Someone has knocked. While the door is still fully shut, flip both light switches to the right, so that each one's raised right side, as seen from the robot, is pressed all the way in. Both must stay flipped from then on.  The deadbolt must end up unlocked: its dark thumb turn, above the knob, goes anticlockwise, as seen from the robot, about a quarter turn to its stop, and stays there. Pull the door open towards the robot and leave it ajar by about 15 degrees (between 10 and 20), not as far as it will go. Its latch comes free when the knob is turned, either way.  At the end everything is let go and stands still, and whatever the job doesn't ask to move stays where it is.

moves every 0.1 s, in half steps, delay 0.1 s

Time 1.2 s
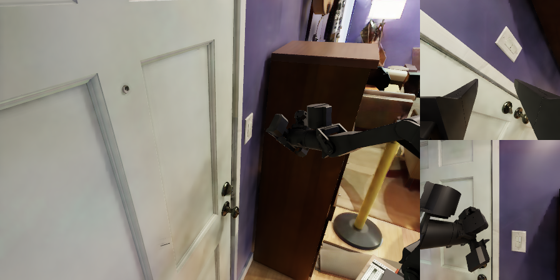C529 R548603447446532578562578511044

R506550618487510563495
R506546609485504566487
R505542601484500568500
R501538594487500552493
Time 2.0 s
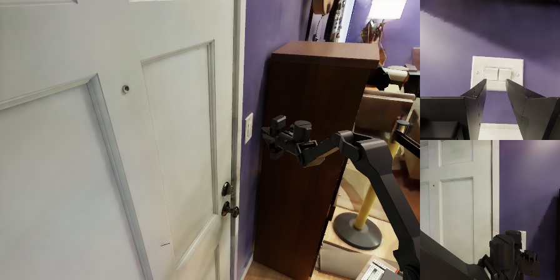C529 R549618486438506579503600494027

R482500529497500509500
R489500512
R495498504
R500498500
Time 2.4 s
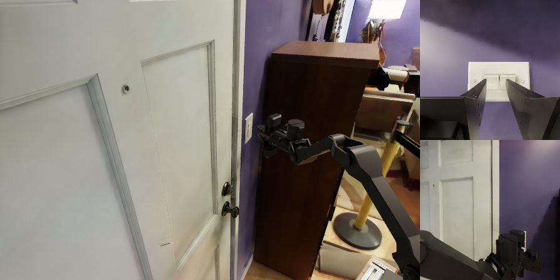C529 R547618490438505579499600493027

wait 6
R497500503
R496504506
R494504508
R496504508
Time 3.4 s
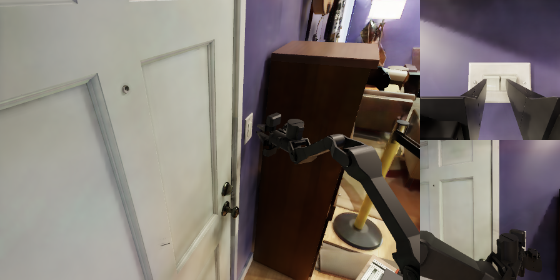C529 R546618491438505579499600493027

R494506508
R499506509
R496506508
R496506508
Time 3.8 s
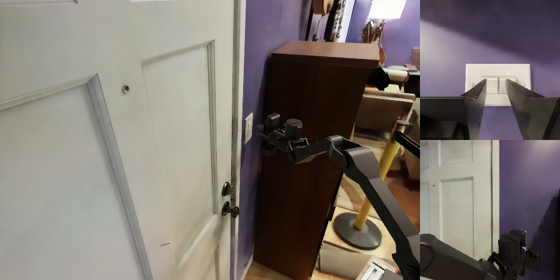C529 R545619492438505578499600493027

R496504508
R496504508
R496506508
R496506508
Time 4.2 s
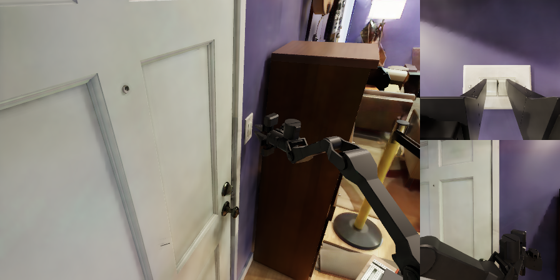C529 R545619494438505578499600493027

R496504508
R494502506
R494502506
R491500505
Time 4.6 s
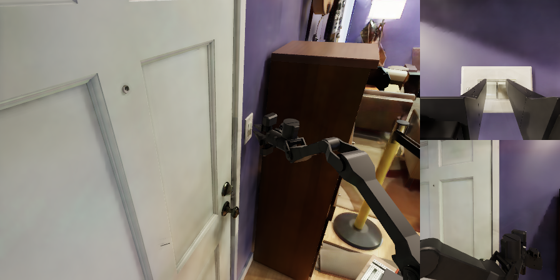C529 R543620495438505578499600493027

R493504504
R497502503
R499504503
R496502501
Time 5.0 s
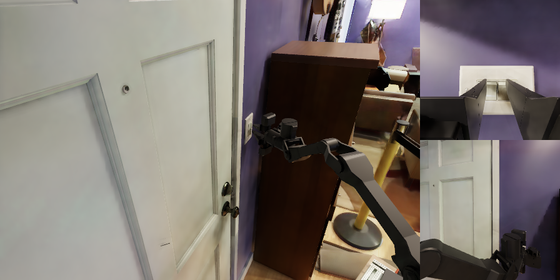C529 R542620496438505578499600493027

hold
R496500501
R496502501
R496500501
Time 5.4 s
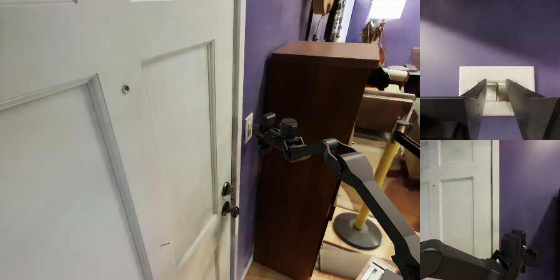C529 R542620496438505579499600493027

hold
R494500500
R496504499
R496502499
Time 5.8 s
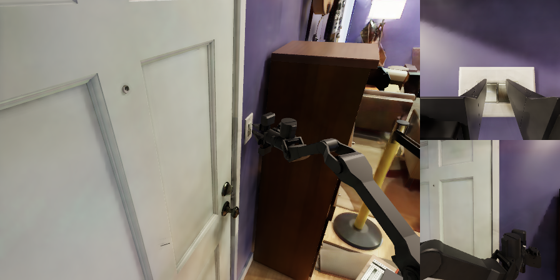C529 R542620496439505579499600493027

R496502501
R496502501
hold
hold
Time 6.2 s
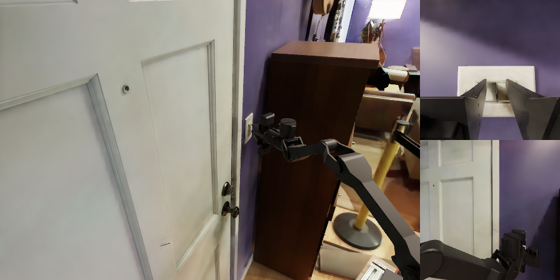C529 R542620496438505578499600492027

R496500499
R500500500
R500500500
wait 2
R512502484501500497500
R521504468503500495500
R522520438508498487500
R520536414514496477500
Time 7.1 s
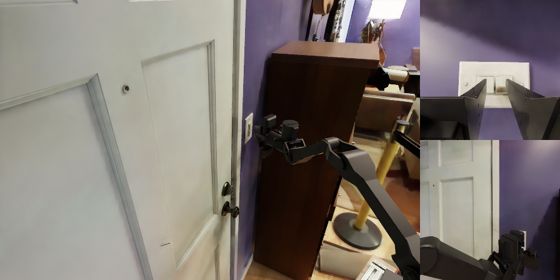C529 R545621490438506579503600495027

R491562400517490467500
R464578400519486460500
R454582403523486459500
R454584401523484461500
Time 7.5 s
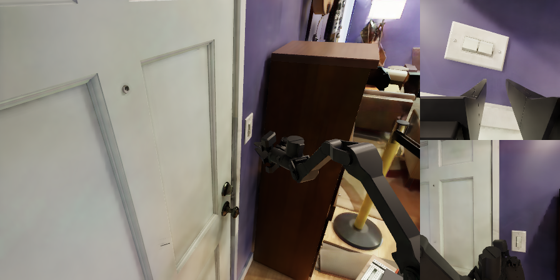C529 R538635469433512574528596509027

R454584401525482460500
R454586401525480460500
R457584405524480463500
R458578408525480467500
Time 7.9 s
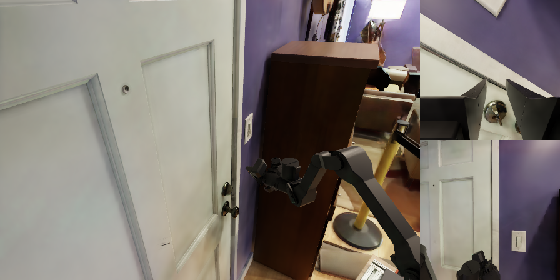C529 R528652448428518567549582530027

R465566425522482472500
R472552440518486477500
R483534461512490486500
R490524474508494491500
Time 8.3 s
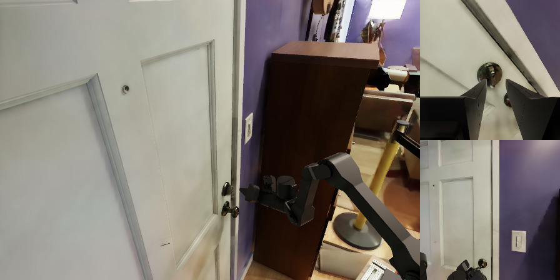C529 R521663434424522561557568546027

R496510489503496497500
R499506496
R502502499
hold
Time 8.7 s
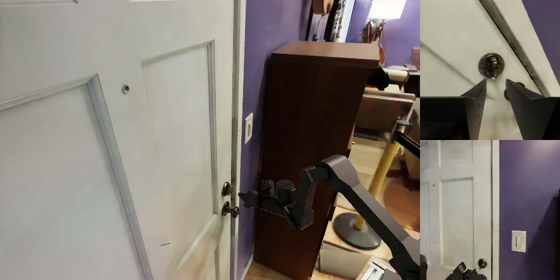C529 R520664433423522560557567548027

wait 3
R487502511506498504500
R476502524510496511500
R464504533511496513496
R459504534508496512500
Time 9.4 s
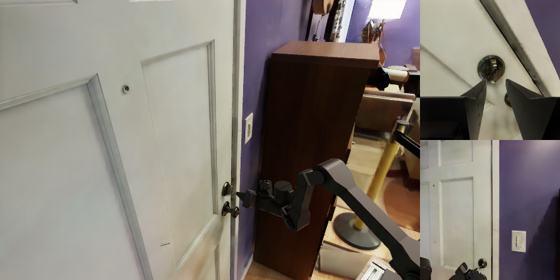C529 R517665436421515559552567553027

R465500528504498505494
R477500520
R489500510502502499486
R497500503504502499486
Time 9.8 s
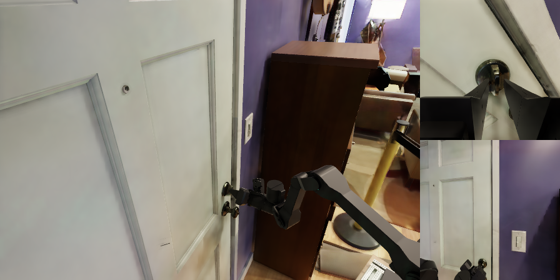C529 R511665440420512559550567554009

R499500498523498486500
R500502500538498473500
R501502502566498451500
R500500500587496436500
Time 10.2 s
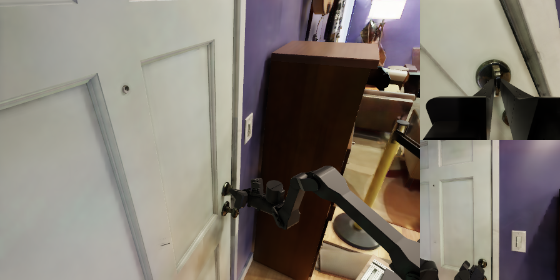C529 R511666439421510560558542570008

R501500502597496431500
R501502502597496431500
R503500503594498434500
R501500502592498435500
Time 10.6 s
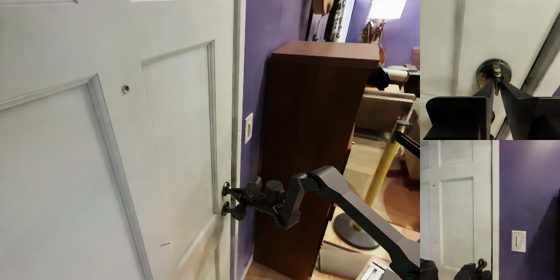C529 R510669438422506562555460573007

R501502502575498446500
R501502502562498457500
R501498504532500477500
R501500504510500493500
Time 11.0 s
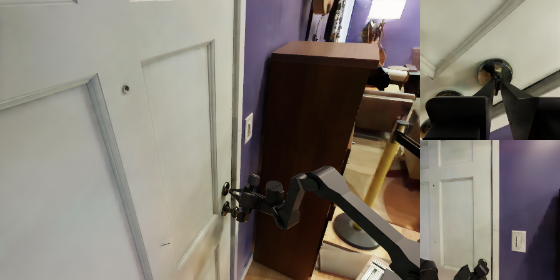C529 R511671439422502562535419547009

hold
hold
hold
hold
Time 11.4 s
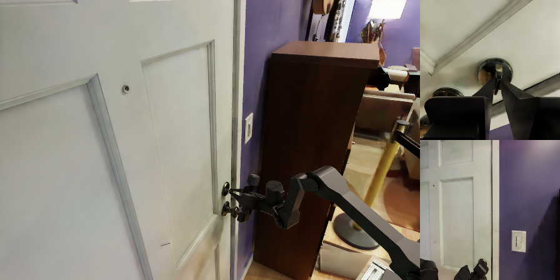C529 R511671439421502562535420548009

hold
R503500501498502501514
R502502499498502501514
R518504490497504499517
R534502481499504496506
R547522470496516489522
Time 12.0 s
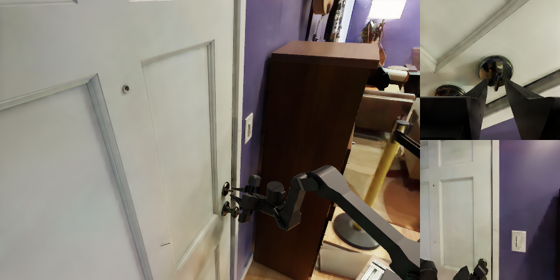C529 R513672438423504564536420549028

R552540464493526483517
R531572465483540474521
R505592469476550470511
R491592484474550473517
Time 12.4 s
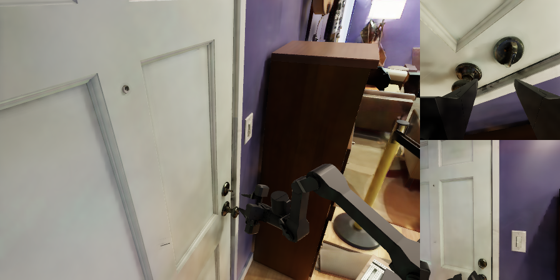C529 R521685431444523579534419547063

R491582497476544478507
R481556525488524489506
R474542542497508497500
R477526541
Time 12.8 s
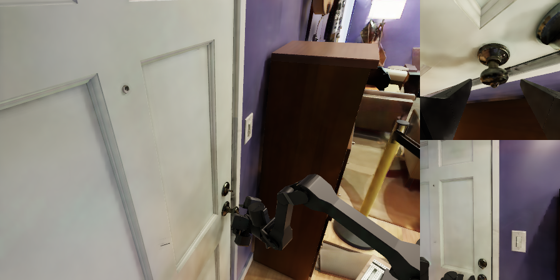C529 R518698435463536586536420549071

R486516528
R492506513
R497500503
hold
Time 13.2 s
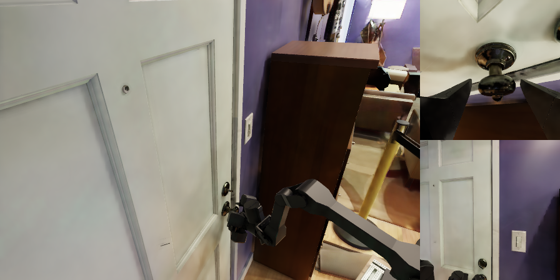C529 R516701439463536586535420549071

hold
hold
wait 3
R500502500499498503471
R498502501497498503471
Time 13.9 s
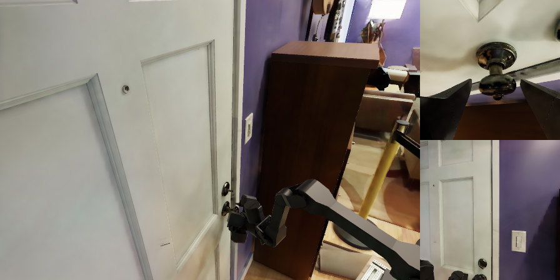C529 R516701438462536585535420549056

R500502500491498505485
R500498500486500509494
R500500500465500522494
R497502499447500532494
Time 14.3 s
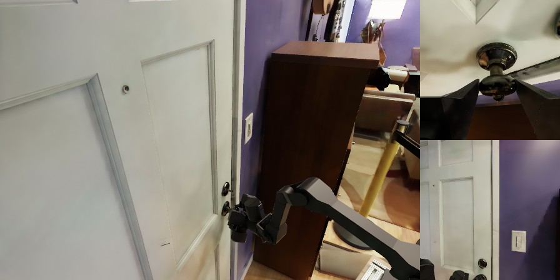C529 R516701438459543581540429558048

R499502498433500539504
R497500497429500542500
R497500497434500538500
R499502496441500534500
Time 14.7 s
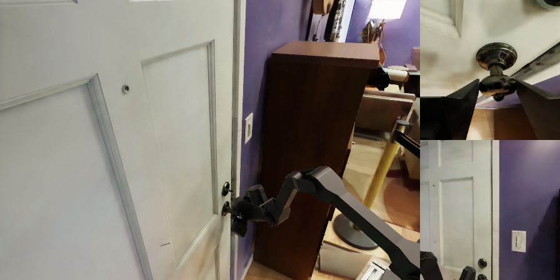C529 R514699436445562556554476581048

R499500498459502524500
R499500498472502517500
R508500493486502509500
R518500490494504502500
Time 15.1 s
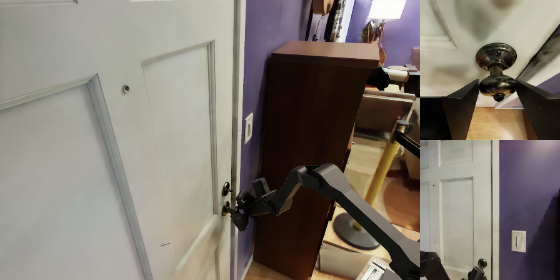C529 R514699435438565544556498583048

R536504476498506501500
R552506464498508501500
R567504453500512500500
R578506443498514501500
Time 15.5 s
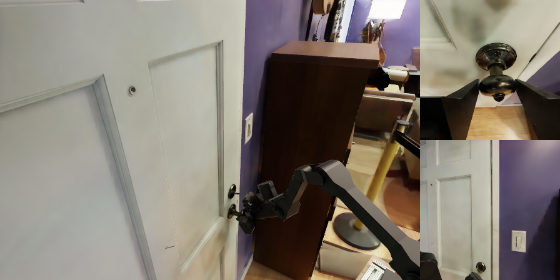C529 R523699429440565546561499580048

R585508433498514501500
R589506431498516501500
R588508428498516501500
R583506425498514501500
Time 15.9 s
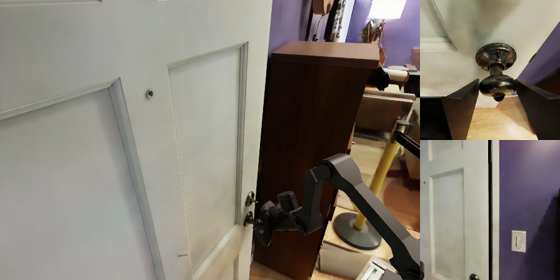C529 R538699418444564552567499574048

R573506432497514499500
R568508436497514499500
R551506450500510500500
R541506457498508501500
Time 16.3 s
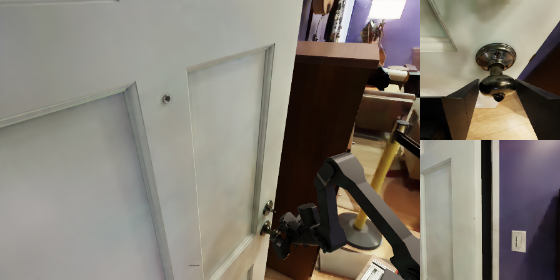C529 R552699407448564557574499568048

R526506475
R516506484
R508504491
R506504494497502499490
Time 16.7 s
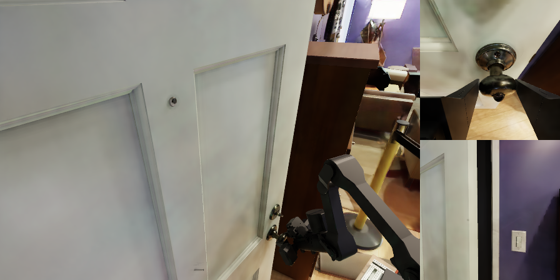C529 R556699403449563558575500566048

R503504497
R503504497497500499504
R503504497
R503504497
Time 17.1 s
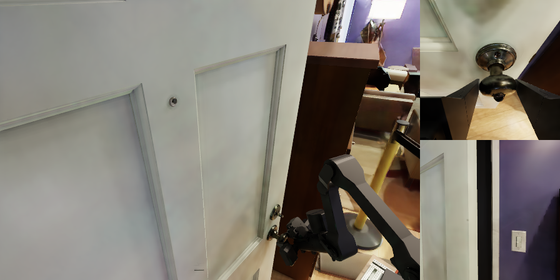C529 R556699402449564558575500566048

R501504497
R503506497
R502504499500500500521
R503502501499500498521
